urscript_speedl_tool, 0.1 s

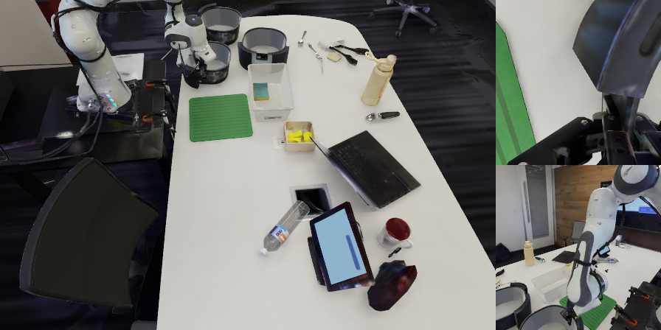R -225 1051 1248, 0 99 16, 5 -16 99, 6. Camera 1120, 0 83 55, 100 0 0

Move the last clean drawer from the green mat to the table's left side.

speedl(in_tool([0.000, 0.001, -0.004, 0.00, 0.00, 0.00]), a=5)
rq_move(255)
